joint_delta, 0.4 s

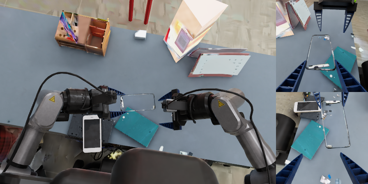R joints -27 -50 30 -102 94 -73 22, 300 -98 133, -11 62 -78, 98 18 0, 91. L joints -1 28 -8 -107 -97 -67 -19, 306 62 143, 22 -85 -48, -97 -26 2, 66. Camera 149 36 1037, 23 -3 -97, 16 -99 7

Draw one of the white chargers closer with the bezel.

R553488481546393557393501 L386454489561303570266483
